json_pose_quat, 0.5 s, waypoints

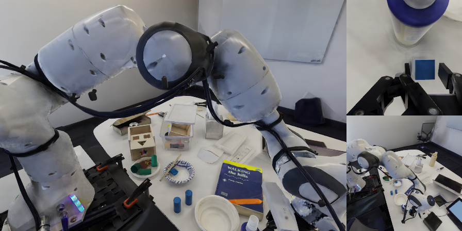R 390 -464 64, -21 29 -94, 81 59 0, 47. Camera -11 -470 647, 62 64 -45, 71 -71 -2
{"arm": {"position": [0.390, -0.464, 0.064], "rotation": [0.159, -0.447, -0.876, -0.082], "gripper": 0.047}}

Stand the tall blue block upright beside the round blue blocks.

{"arm": {"position": [0.390, -0.461, 0.052], "rotation": [0.157, -0.441, -0.880, -0.078]}}
